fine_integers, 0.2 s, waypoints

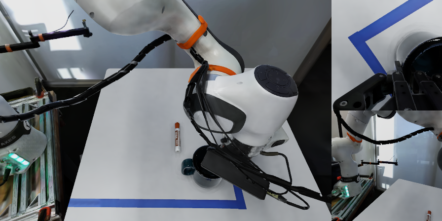R 558 -336 80, -1 -2 -100, -58 82 -1, 12. Camera 319 -480 631, 24 58 -78, 93 -37 0
55803,-33632,8028,9448,-29755,248,1246

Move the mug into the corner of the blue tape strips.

55820,-34456,7633,9744,-29866,-103,43
